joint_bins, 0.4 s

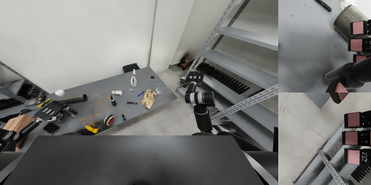R joints 130 -77 -110 -104 -39 73 18, 626 -487 322, 76 15 -63, 16 -99 -4, 40, tips -23 93 160, -33 131 159, -39 153 137, -35 171 109. L joints 90 47 57 52 55 65 128, 447 791 79, 27 -60 -75, -90 -44 3, 56, tips -23 -98 158, -20 -164 175, -32 -176 143, -31 -195 116. Torso joints 10. Base. Camera 113 -3 867, 61 -1 -79, 0 -100 1

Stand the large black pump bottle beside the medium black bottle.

128 128 128 128 128 128 128 84 128 128 128 128 128 128 128 128 128 128 128 128 131 129 127 130 127 128 128 144 127 129 129 131 123 132 136 115 137 136 115 136 128 128 128 128
